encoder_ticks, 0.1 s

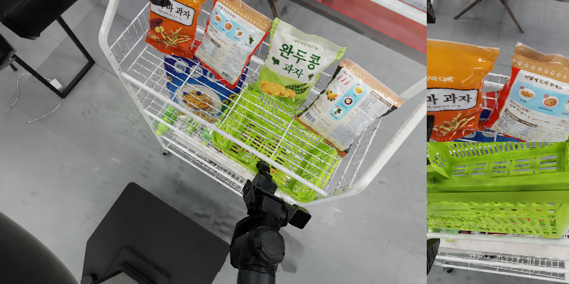R joints 5 -24 22 -90 -128 -8 -40, 385 -194 -120, 42 26 -87, -90 0 -43, 53. L joints -53 23 -36 -81 -52 40 -90, 626 203 200, 34 -11 -93, -93 -14 -33, 97. Camera 191 -163 749, 24 15 -96, 52 -85 0
2110,1773,2293,1019,590,1955,1591,53,1445,2311,1635,1126,1452,2506,1021,97

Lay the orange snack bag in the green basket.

2104,1777,2296,1014,587,1943,1562,52,1445,2311,1635,1126,1452,2506,1021,97
